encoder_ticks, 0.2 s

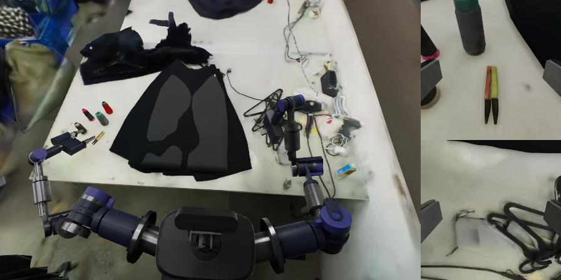R joints 152 -73 -95 -79 23 140 -85, 534 -299 193, 0 0 -100, 96 27 0, 89. L joints 94 53 -130 -80 -79 62 55, 533 773 108, 79 -37 -50, -42 -91 0, 90. Camera -99 -10 1327, 47 2 -88, 7 -100 1
3777,1219,964,1145,2312,3637,1087,89,3114,2648,569,1135,1148,2756,2669,90

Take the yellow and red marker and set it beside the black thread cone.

done
